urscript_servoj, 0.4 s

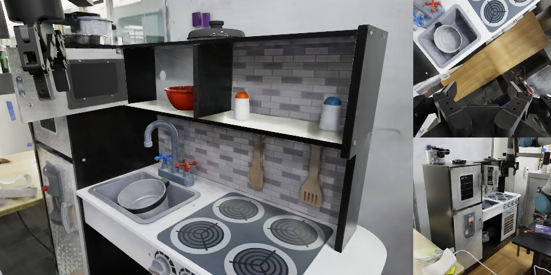R joints -202 -107 114 -102 -89 17, 407 -14 279, 9 -1 -100, -63 -78 -5, 85. Camera 202 -496 328, 75 60 -27, 62 -78 0
servoj([-3.5226, -1.8691, 1.9909, -1.7761, -1.5522, 0.2988])
rq_move(0)

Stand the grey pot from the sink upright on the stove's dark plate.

servoj([-3.4644, -1.5275, 2.0782, -2.3147, -1.5387, 0.2849])
